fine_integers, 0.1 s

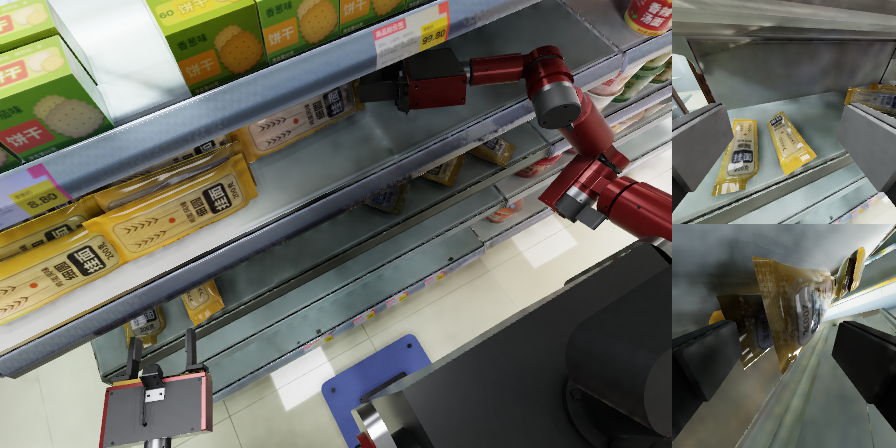R 509 -86 664, 47 87 -15, -75 48 46, 69. L 329 398 482, 94 -33 -10, -33 -94 -4, 78. Camera 103 194 1173, 37 -20 -91, -48 -88 0
50921,-8620,66396,-5464,17780,11271,6945,32937,39767,48154,21588,-4106,19590,7800

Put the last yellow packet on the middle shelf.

50531,-7848,66407,-5474,17796,11284,7008,32953,39781,48163,21584,-4105,19612,7790
